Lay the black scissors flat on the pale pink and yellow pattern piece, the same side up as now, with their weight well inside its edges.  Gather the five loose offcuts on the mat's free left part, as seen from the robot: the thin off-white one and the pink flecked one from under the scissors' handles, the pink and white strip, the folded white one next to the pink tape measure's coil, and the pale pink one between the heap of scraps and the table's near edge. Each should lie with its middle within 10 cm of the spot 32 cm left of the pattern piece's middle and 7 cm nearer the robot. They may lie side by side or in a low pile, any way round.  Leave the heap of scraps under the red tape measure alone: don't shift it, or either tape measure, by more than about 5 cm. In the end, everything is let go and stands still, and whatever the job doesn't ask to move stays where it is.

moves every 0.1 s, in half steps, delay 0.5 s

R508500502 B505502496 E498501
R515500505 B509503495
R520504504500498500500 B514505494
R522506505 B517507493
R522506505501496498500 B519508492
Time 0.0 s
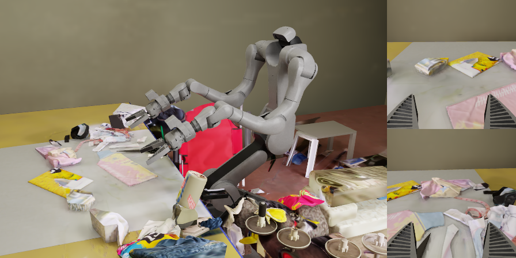C520 R412670734416544469466501594119e563649776 L445672628415544469466501594118e596649668 E500536

R522506505 B520508492
R521504507 B520508492
R522506505500498500500 B520508493
R522506505 B520508493
R522506504501496498500 B520509493
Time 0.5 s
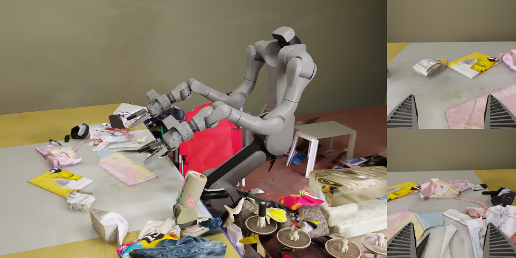C520 R413669735416544469466501594119e563651776 L441672627415544470467501594118e594649666 E500536

R522504502 B520509492
R521504506 B520509492
R521504506498498499500 B520509492
R523506507 B520508492
R521506508500498500500 B520508493
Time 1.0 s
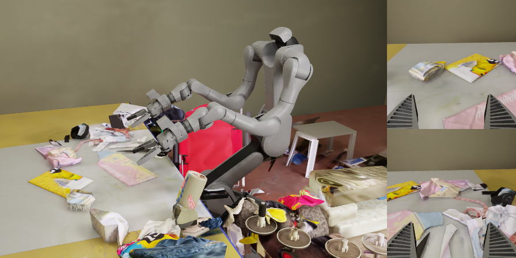C520 R413669735416544469466501594119e563653774 L435672626414543472469501595118e588649662 E500536

R521506506 B520508492
R521504508501496498500 B520508492
R521504508 B519509492
R520504509 B519509493
R521506506 B519509493
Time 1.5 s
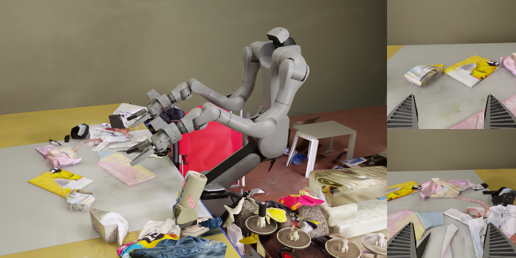C520 R414669735416544469466501594119e563654772 L428672624414543473471501596118e582649657 E500536

R521506507500498500500 B520508492
R521504507500496500500 B520508492
R520504509 B520508492
R521502507 B520508492
R521504507500498498500 B520509493
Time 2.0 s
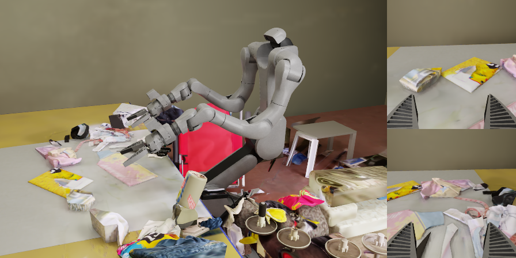C520 R414669735416544469466501594119e562656771 L422672623413543475473501596118e576649653 E500536

R521504507 B520509493
R521504509500498500500 B520509493
R521504507498496500500 B520509492
R521504507 B519508492
R519502506 B519508492
